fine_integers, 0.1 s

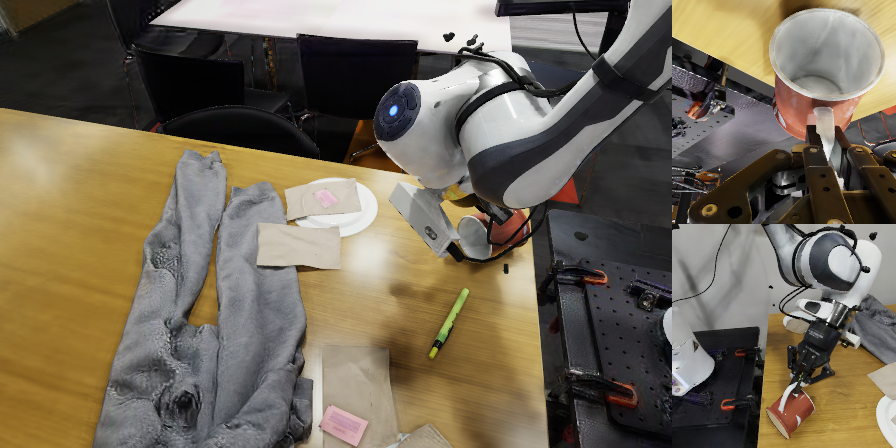R 336 -141 119, -51 -43 -74, 65 -76 0, 13. Camera 475 416 605, 17 -68 -72, -97 -24 0
33592,-14098,11942,25549,9325,-9810,1329

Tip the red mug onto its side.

33493,-14077,12047,25621,9387,-9784,2829
